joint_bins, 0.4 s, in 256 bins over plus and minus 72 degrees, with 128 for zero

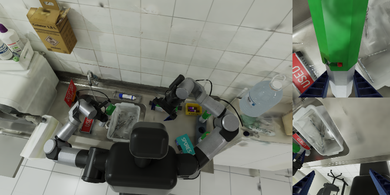R joints -97 -71 61 -102 -127 83 0, 312 -82 225, -11 41 -91, -55 -79 -29, 103. L joints -17 68 -1 -121 76 90 89, 336 290 42, 21 -23 -95, -59 -80 7, 42. Camera -109 -14 1239, 47 1 -88, 5 -100 1

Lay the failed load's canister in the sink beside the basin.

128 128 128 128 128 128 128 255 104 121 90 165 115 138 112 70
